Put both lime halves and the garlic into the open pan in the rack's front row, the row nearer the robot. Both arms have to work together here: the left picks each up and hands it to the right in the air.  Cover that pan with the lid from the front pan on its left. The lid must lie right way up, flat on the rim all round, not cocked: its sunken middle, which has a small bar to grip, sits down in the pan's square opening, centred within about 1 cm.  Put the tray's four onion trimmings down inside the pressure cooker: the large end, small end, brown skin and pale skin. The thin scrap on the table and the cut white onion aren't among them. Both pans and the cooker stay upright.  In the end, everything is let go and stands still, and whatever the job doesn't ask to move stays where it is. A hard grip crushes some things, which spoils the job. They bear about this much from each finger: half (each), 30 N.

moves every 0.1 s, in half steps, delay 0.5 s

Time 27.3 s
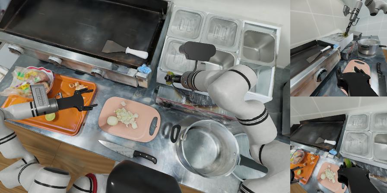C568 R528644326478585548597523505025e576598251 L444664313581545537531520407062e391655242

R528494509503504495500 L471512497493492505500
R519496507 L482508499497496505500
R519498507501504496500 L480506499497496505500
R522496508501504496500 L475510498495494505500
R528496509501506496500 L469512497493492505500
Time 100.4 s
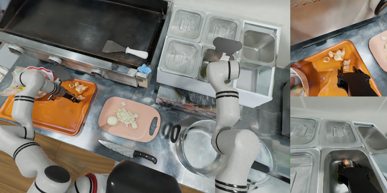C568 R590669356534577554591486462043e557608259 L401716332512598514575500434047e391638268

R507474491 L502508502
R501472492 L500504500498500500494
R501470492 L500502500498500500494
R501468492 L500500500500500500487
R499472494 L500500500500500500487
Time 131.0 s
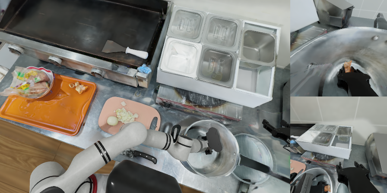C568 R622648281502567574600500497061e609621177 L588718265561579506510500401036e489630269

L500472500
L500444500
L493410509499496504500
L483396517495492509500
L472388527493490509500
L461394531493488509500
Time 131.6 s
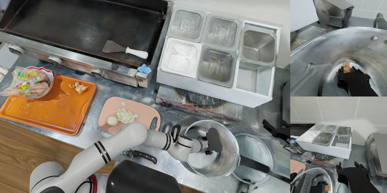C568 R622648281502567574600500497061e609621177 L587717264561579506510500401042e488628269

L453400534495486509500
L448404537495486509500
L440408541495486509500
L434412542495486507500e454456528
L426422543495484507500e446464530
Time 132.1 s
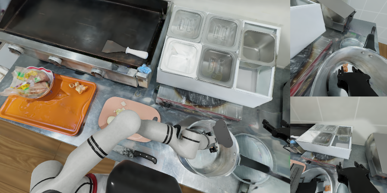C568 R622648281502567574600500497061e609621177 L584697267557582506514498401042e486615275

L419432548497480507500
L439458535499486504500
L465480518498492500500
L473492511498494500500
L474490513500494500500
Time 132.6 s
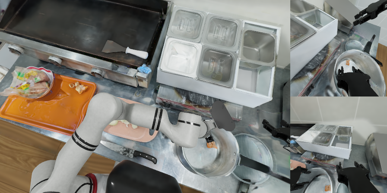C568 R622648281502567574600500497061e609621177 L568671277548587509528495404042e476598282

L474488513498494500500
L474488513498494500500
L474490513500494502500
L475492510500494502500
L475494510500494500500
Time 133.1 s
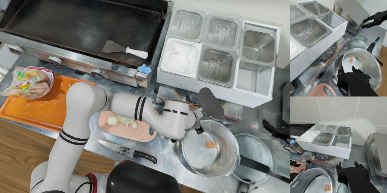C568 R622648281502567574600500497061e609621177 L556663284545588513537495407042e467593286

L474496513498494500500
L472496515500494500500e478506512
L472496513500494500500
L472496513500494500500
L472496515500492500500
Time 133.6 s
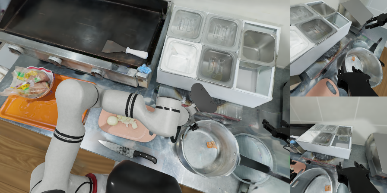C568 R622648281502567574600500497061e609621177 L550660286544589515542495409042e462591287

L472496513500492500500
L474496513500494500500
L474498513500494500500
L473502511500492500500
L471502511500492500500
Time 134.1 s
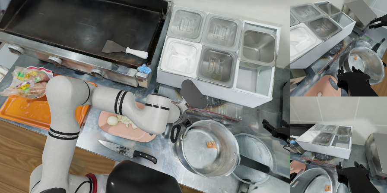C568 R622648281502567574600500497061e609621177 L543660290543589517546495412042e456591289

L472502515502494500500
L472502515502494500500
L472500513500492500500
L472500515500492500500
L474500513500494500500
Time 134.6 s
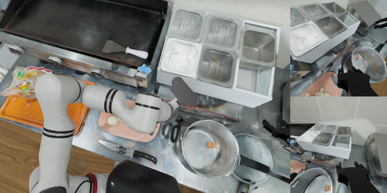C568 R622648281502567574600500497061e609621177 L536659292542589520552495414042e450590290

L473504511500494500500
L473504511500492500500e481510505
L474504513502492500500e481512505
L472506513502492500500
L472506513500492500500
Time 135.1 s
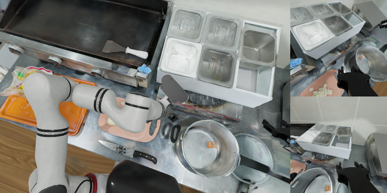C568 R622648281502567574600500497061e609621177 L529660296541588523556496417042e445589291

L472504515500492500500
L472504513502492500500
L476504512502492500500
L476506512500494500500
L474506513500492500500
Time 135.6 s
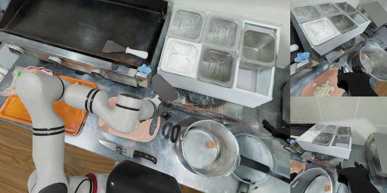C568 R622648281502567574600500497061e609621177 L523661298539588526561496421042e439590292

L472508513502492500500
L474508513502492500500
L472508513500492500500
L472506513500492500500
L472508513500490500500
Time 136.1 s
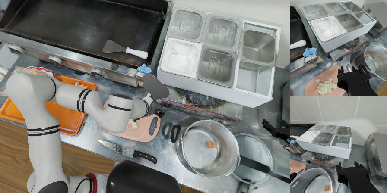C568 R622648281502567574600500497061e609621177 L516662301537588529566497425042e434590292

L476506512502492500500
L476508512502492502500
L474508513500492502500e486512502
L472510513500492502500e484514503
L472512513500490502500
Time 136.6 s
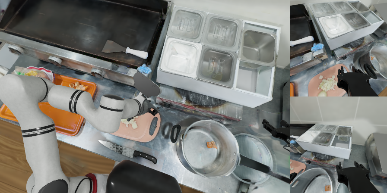C568 R622648281502567574600500497061e609621177 L509664304535588532572497430042e429590291

L473510511500490502500
L472508513500490500500
L472510513500492500500
L474510513500492502500
L474508513500490502500
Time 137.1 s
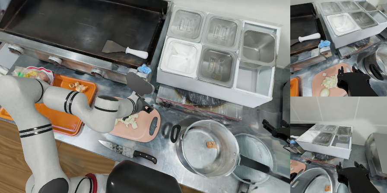C568 R622648281502567574600500497061e609621177 L503666307532588535576498436042e425592291

L472510513500490502500
L472510513500490502500
L471510511500490502500
L472510513500490502500
L472512513500490502500
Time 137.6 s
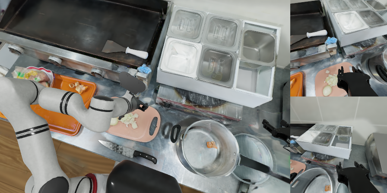C568 R622648281502567574600500497061e609621177 L497668309528588538581499442042e422592290

L472510513500490502500
L473510511498490502500
L474510513498490502500e490514502
L472510513500490502500e490516502
L473512511500490502500
